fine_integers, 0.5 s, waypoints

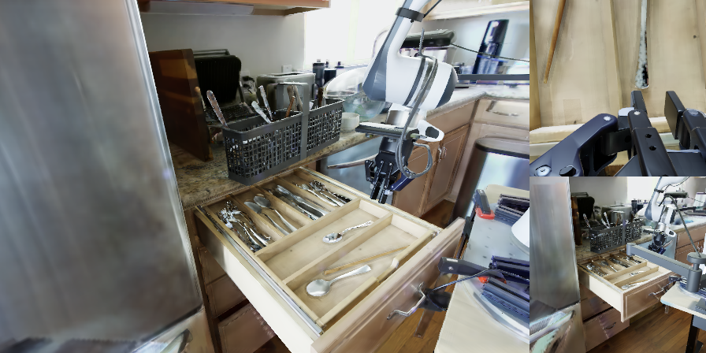R 328 37 -44, 4 42 -91, 94 -32 -10, 22. Camera 151 669 319, 60 -66 -44, -75 -66 -4
32818,3727,-4446,-22782,-15947,-4055,2170

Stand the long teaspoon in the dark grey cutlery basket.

33523,7494,-8606,-22771,-15929,-4087,2181
